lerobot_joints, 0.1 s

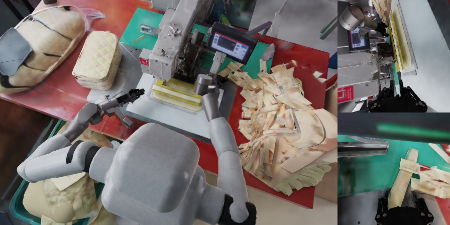R joints 44 0 -42 -58 54 37 -61, 647 -104 22, 70 -26 -66, -21 -97 16, 56. L joints 34 49 -5 -107 55 -26 10, 397 244 68, 77 -60 -21, -16 13 -98, 13. Camera -20 -46 1050, 34 12 -93, 34 -94 0
{"right_j1.pos": 43.9, "right_j2.pos": -0.2, "right_j3.pos": -42.1, "right_j4.pos": -57.8, "right_j5.pos": 54.5, "right_j6.pos": 37.2, "right_j7.pos": -60.7, "right_grip.pos": 79, "left_j1.pos": 33.9, "left_j2.pos": 49.5, "left_j3.pos": -4.9, "left_j4.pos": -106.7, "left_j5.pos": 55.5, "left_j6.pos": -25.8, "left_j7.pos": 10.2, "left_grip.pos": 18}

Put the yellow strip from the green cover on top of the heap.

{"right_j1.pos": 43.6, "right_j2.pos": 0.0, "right_j3.pos": -42.2, "right_j4.pos": -57.6, "right_j5.pos": 54.8, "right_j6.pos": 37.3, "right_j7.pos": -60.9, "right_grip.pos": 80, "left_j1.pos": 33.9, "left_j2.pos": 49.5, "left_j3.pos": -4.9, "left_j4.pos": -106.7, "left_j5.pos": 55.5, "left_j6.pos": -25.8, "left_j7.pos": 10.2, "left_grip.pos": 20}
